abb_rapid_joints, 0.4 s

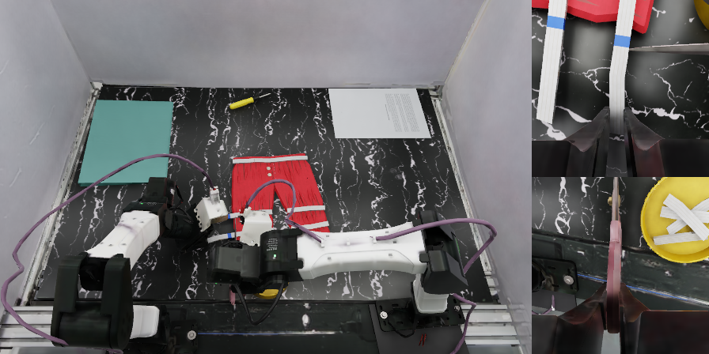R joints 84 106 92 -60 22 83, 77 104 131, 41 21 -89, 1 -97 -23, 9. L joints -7 78 36 -33 39 61, 217 191 34, 13 -65 -74, -97 -25 5, 12. Camera -171 92 945, 52 -7 -85, -10 -100 2
T_ROB_R: MoveAbsJ [84.5,106.5,92.5,-59.6,22.0,82.9], vmax, fine, tool0;
T_ROB_R: g_MoveTo 9.1;
T_ROB_L: MoveAbsJ [-7.1,77.5,35.7,-33.1,39.2,61.4], vmax, fine, tool0;
T_ROB_L: g_MoveTo 11.9;

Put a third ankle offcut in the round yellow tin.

T_ROB_R: g_MoveTo 0.0;
T_ROB_L: MoveAbsJ [-6.9,76.2,38.0,-34.1,40.1,61.3], vmax, fine, tool0;
T_ROB_L: g_MoveTo 0.0;
